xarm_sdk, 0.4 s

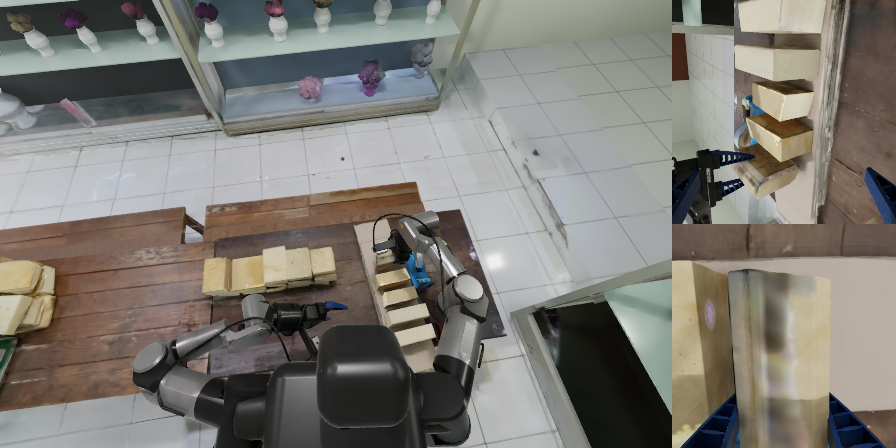R 486 -225 141, -4 14 -99, 98 21 0, 47. L 244 15 258, 11 -81 -57, -18 55 -81, 101. Camera 74 8 1259, 45 0 -89, -2 -100 -1
right.set_servo_cartesian([486.2, -224.6, 141.0, -179.7, -8.3, 102.3])
right.set_gripper_position(396)
left.set_servo_cartesian([244.3, 14.8, 258.2, -125.1, -4.9, -169.0])
left.set_gripper_position(848)

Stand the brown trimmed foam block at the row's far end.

right.set_servo_cartesian([485.0, -223.3, 126.3, -179.9, -8.5, 102.6])
right.set_gripper_position(21)
left.set_servo_cartesian([244.1, 14.7, 258.1, -125.1, -4.9, -169.0])
left.set_gripper_position(850)
